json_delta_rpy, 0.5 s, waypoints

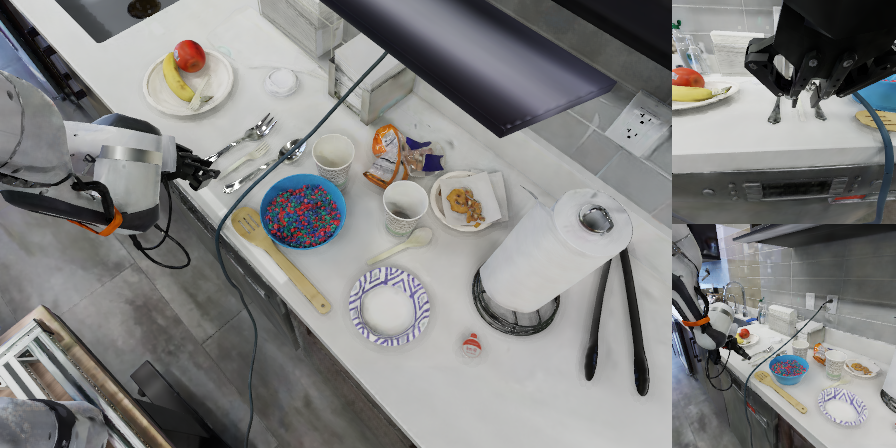R 536 201 43, 60 -10 -79, -16 -99 0, 29. Camera 302 -369 876, 34 30 -89, 66 -75 0

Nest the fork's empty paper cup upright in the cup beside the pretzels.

{"arm": {"position": {"x": 32.9, "y": -23.6, "z": 63.3}, "rotation": {"roll": -1.3, "pitch": 10.3, "yaw": 10.4}, "grip": 0.55}}
